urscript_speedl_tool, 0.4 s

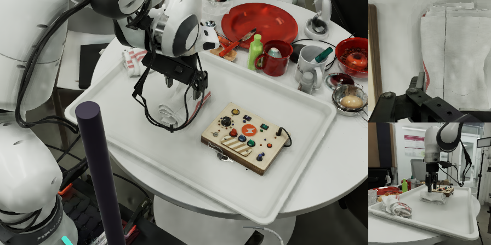R -1 954 922, -1 100 -2, -84 0 55, 80. Camera 1024, 0 76 65, 100 0 0

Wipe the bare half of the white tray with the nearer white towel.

speedl(in_tool([-0.002, 0.000, -0.104, 0.01, -0.01, 0.01]), a=5)
rq_move(0)
